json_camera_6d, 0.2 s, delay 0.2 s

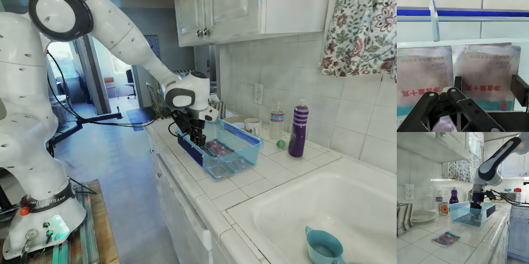R -15 60 923, -5 80 60, -45 -55 70, 64. Camera 438, -7 -92 -38
{"arm": {"position": [-0.015, 0.060, 0.923], "rotation": [-0.892, 0.232, -0.389, -0.450, -0.552, 0.702], "gripper": 0.064}}

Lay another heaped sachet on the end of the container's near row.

{"arm": {"position": [-0.012, 0.059, 0.924], "rotation": [-0.894, 0.228, -0.387, -0.446, -0.553, 0.704], "gripper": 0.055}}
